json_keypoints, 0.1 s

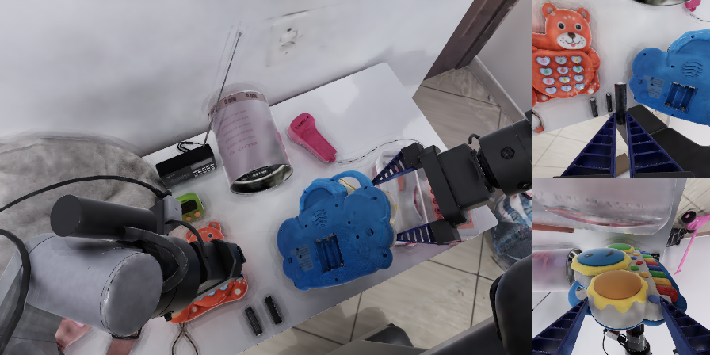R 266 -44 167, 16 70 -69, -98 21 -1, 88. L 278 211 153, 1 -42 -91, 1 -91 42, 13. Camera 186 199 746, 33 -15 -93, -42 -91 0
{"right": {"points": [247.1, -128.4, 250.3, 318.8, -55.1, 167.8, 213.3, -32.7, 166.6]}, "left": {"points": [276.7, 261.1, 262.1, 278.0, 195.5, 160.3, 277.6, 225.6, 146.3]}}

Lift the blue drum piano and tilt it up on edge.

{"right": {"points": [246.5, -131.1, 246.8, 297.0, -54.9, 162.2, 231.7, -40.7, 162.3]}, "left": {"points": [276.5, 261.0, 262.2, 277.7, 201.4, 157.5, 277.4, 219.5, 149.1]}}
